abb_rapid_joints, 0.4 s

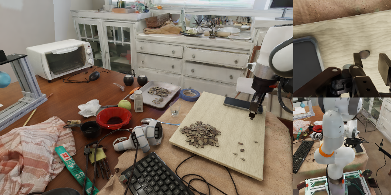R joints -9 -3 -25 -160 -4 156 -20, 313 -203 72, -2 1 -100, 18 98 1, 27. Camera 382 535 501, 46 -73 -51, -85 -53 0
MoveAbsJ [-9.1,-2.9,-24.6,-159.9,-4.0,156.4,-19.7], vmax, fine, tool0;
g_MoveTo 27.0;

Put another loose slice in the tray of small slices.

MoveAbsJ [-8.9,0.4,-24.4,-161.0,-0.4,162.0,-22.7], vmax, fine, tool0;
g_MoveTo 26.6;
